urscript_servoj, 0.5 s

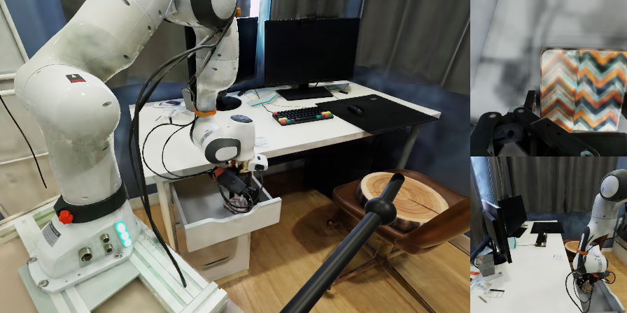R joints 0 48 1 -134 22 184 -19, 438 -21 -136, 0 0 -100, 2 100 0, 88. Camera -121 -514 523, 62 58 -52, 68 -73 0
servoj([-0.0030, 0.8330, 0.0246, -2.3424, 0.3835, 3.2040, -0.3291])
rq_move(1)

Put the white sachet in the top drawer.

servoj([0.1787, 0.4247, -0.1599, -2.5351, 0.3458, 2.9649, -0.2653])
rq_move(0)
